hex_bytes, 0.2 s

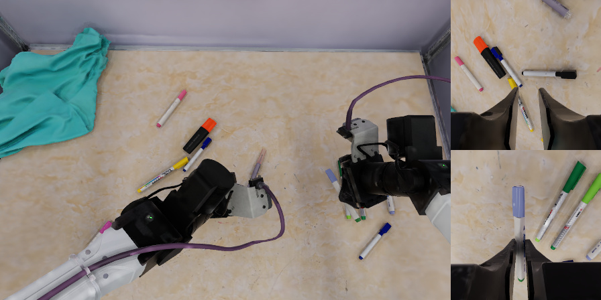R 247 655 154, -30 91 28, 90 17 39, 12. L -37 638 169, 37 77 52, 19 48 -85, 22. Camera 747, 0 93 36, 100 1 0

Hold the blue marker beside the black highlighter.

7F191980B73482E8BCFFF7CE7938217C578F6E8C1C
